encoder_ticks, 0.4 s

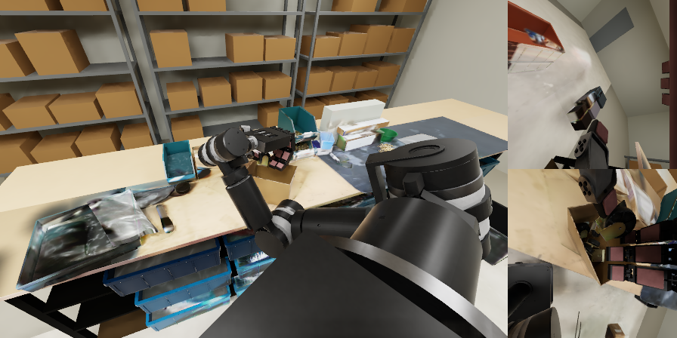R joints 148 -103 -92 -84 -97 102 34, 536 -538 183, 73 -48 -50, -68 -62 -40, 33, tips -24 91 162, -19 146 173, -39 143 127, -37 162 102. L joints 82 72 141 110 100 -85 124, 405 480 60, 94 -1 -34, -12 -94 -32, 122, tips -34 -91 164, 70 -223 214, 65 -250 189, 62 -267 155. Torso joints 0. Base. Head -44 38. Camera 89 -40 655, 56 -55 -61, -70 -72 1
3730,871,1002,1088,944,3203,2436,33,-24,91,162,-19,146,173,-39,143,127,-37,162,102,2979,2864,3651,3297,3184,1079,3454,122,-34,-91,164,70,-223,214,65,-250,189,62,-267,155,0,0,0,2048,1548,2480

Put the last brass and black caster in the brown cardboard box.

3714,897,966,1104,973,3237,2463,32,-24,91,162,-20,146,173,-39,142,127,-37,162,102,2979,2864,3651,3297,3184,1079,3454,122,-34,-91,164,70,-223,214,65,-250,189,62,-267,155,0,0,0,2048,1548,2480
